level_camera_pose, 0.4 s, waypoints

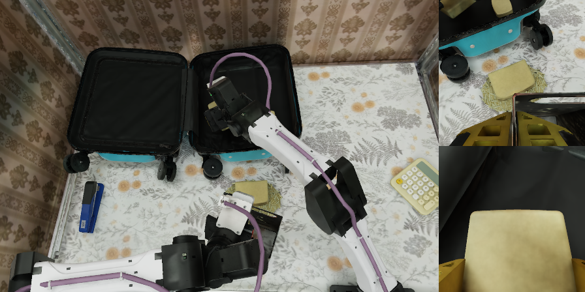R -58 787 481, -24 76 60, 90 -6 43, 74. L -24 697 155, 28 65 71, 93 -1 -36, 2. Camera 898, -9 90 42, 100 10 0
R485697370476576560590494543074 L494674289528565571593499464002

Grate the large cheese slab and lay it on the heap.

R509673338480581555562467571073 L494676288526567570593503462000
